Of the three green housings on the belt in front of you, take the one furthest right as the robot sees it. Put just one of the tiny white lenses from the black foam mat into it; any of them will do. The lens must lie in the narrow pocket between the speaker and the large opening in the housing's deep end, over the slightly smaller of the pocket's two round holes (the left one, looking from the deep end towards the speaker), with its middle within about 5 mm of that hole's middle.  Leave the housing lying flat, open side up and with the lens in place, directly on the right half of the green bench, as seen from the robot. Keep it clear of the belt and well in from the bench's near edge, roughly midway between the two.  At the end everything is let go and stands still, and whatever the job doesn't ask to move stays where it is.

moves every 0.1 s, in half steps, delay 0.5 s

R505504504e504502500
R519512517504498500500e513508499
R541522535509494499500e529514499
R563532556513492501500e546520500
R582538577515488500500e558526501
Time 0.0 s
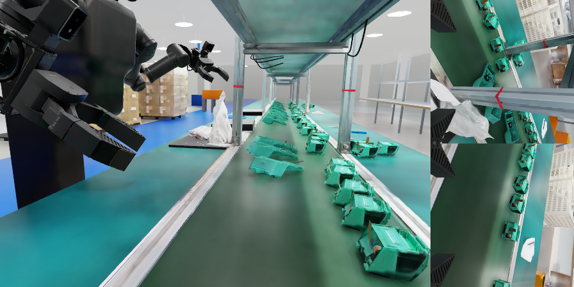C510 R478525350581558510512500401108e365507400 L513491602562557446431506428108e404487603

R597538598515484500500e571526502
R606538618516480503500e582526503
R613532636514476504500e591522502
R616524650511472505500e597518503
R611518661507470505500e602512505
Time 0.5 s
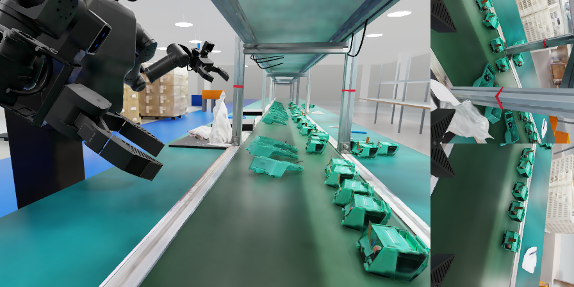C510 R490531361580557519518508402108e373510400 L513491602562557446431506428108e404487603

R603510664500468504500e604506506
R590504665495468507500e602498505
R578500658491468507500e602490505
R566498646484470506500e597486507
R554498628481472505500e589480506
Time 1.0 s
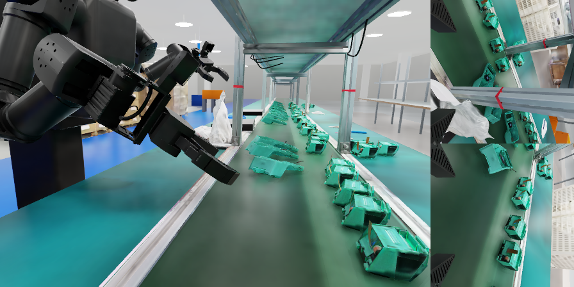C510 R516540394571558540536519409108e394515400 L513491602562557446431506428108e404487603

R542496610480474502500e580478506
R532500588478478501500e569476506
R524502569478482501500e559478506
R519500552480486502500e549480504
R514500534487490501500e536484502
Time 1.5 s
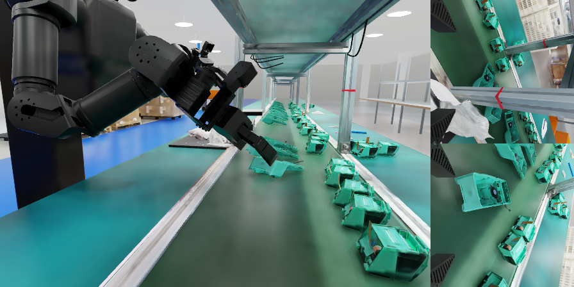C510 R534542431555567550558513420108e417513402 L513491602562557446431506428108e404487603

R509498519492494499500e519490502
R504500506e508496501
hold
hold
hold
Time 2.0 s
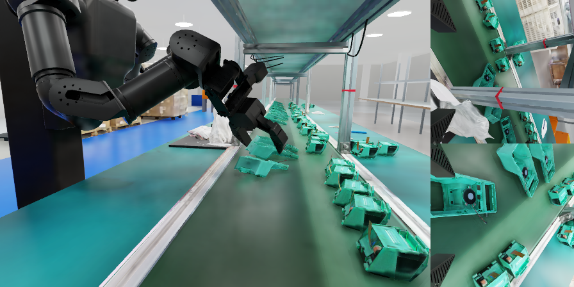C510 R539542447547576546569501428108e431509403 L513491602562557446431506428108e404487603

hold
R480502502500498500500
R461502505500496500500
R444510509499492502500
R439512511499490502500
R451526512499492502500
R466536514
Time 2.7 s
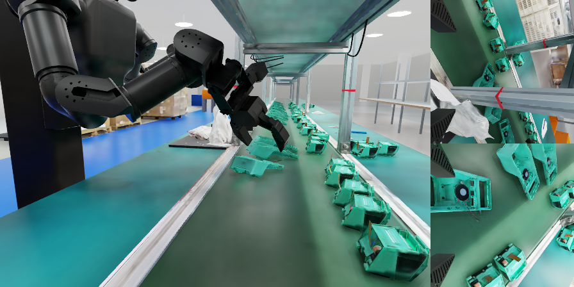C510 R539542448547576545570499429108e431508402 L513491602562557446431506428108e404487603

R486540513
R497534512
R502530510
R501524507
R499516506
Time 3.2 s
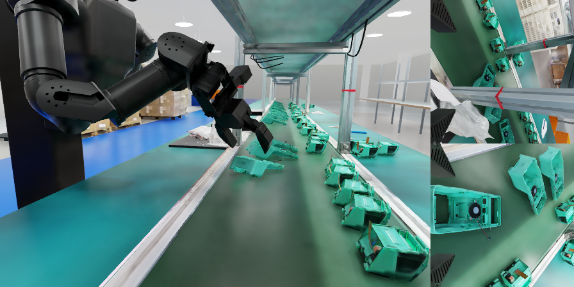C510 R528546450544577547574499432108e424511400 L513491602562557446431506428108e404487603

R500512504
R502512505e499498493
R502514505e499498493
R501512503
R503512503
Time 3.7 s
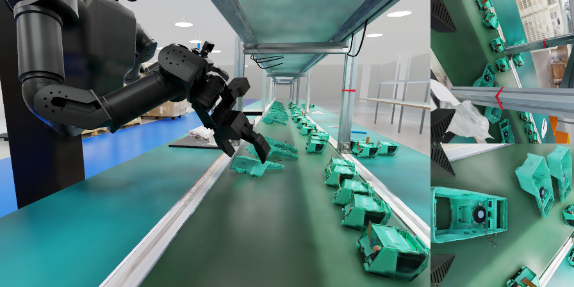C510 R528552452543577547574500433108e422512402 L513491602562557446431506428108e404487603

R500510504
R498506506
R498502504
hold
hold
